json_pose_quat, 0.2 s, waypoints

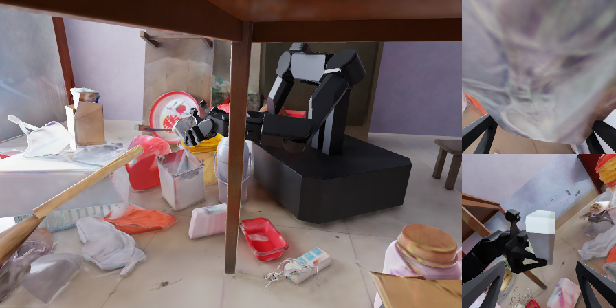R 507 -124 418, 69 71 12, 60 -48 -63, 81. L 586 4 367, 37 -70 -61, -85 -52 8, 88. Camera 834 1159 731, -32 -88 -34, -94 34 0
{"right": {"position": [0.507, -0.124, 0.418], "rotation": [0.507, -0.662, -0.035, -0.551], "gripper": 0.081}, "left": {"position": [0.586, 0.004, 0.367], "rotation": [0.248, 0.790, -0.422, 0.368], "gripper": 0.088}}

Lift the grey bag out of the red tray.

{"right": {"position": [0.507, -0.124, 0.416], "rotation": [0.508, -0.662, -0.032, -0.550], "gripper": 0.082}, "left": {"position": [0.587, -0.007, 0.373], "rotation": [0.250, 0.785, -0.428, 0.371], "gripper": 0.066}}
